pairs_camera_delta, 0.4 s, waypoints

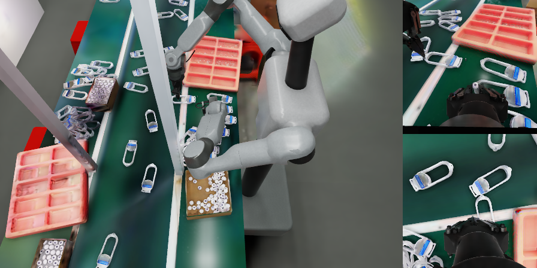R -130 -202 1510, 0 50 86, 15 -85 50, 3. L 37 -145 1536, -15 -16 98, 97 -20 12, 17. Camera 1272, 0 -51 -86

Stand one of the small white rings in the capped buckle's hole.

R: position x=+0 y=+0 z=+0 grip=-3 | L: position x=+0 y=-2 z=-7 rotation rx=-0.4 ry=+0.2 rz=-0.1 grip=-14
